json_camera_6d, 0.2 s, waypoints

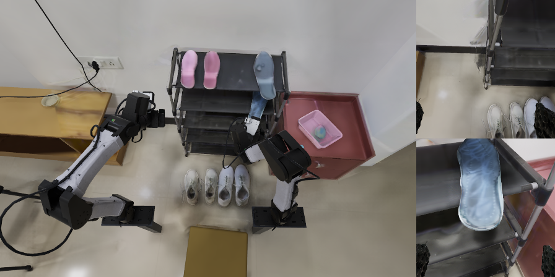R 206 -58 1056, 37 -56 74, 92 35 -20, 89. L -224 -96 883, 8 -28 96, 100 5 -7, 90. Camera 1118, -2 -47 -88
{"right": {"position": [0.206, -0.058, 1.056], "rotation": [0.144, -0.754, -0.641, 0.916, 0.347, -0.202], "gripper": 0.089}, "left": {"position": [-0.224, -0.096, 0.883], "rotation": [0.028, -0.958, -0.286, 0.996, 0.049, -0.069], "gripper": 0.090}}

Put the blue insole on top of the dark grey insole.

{"right": {"position": [0.214, -0.093, 1.088], "rotation": [0.171, -0.767, -0.618, 0.930, 0.334, -0.157], "gripper": 0.090}, "left": {"position": [-0.224, -0.095, 0.884], "rotation": [0.028, -0.958, -0.284, 0.996, 0.050, -0.068], "gripper": 0.090}}
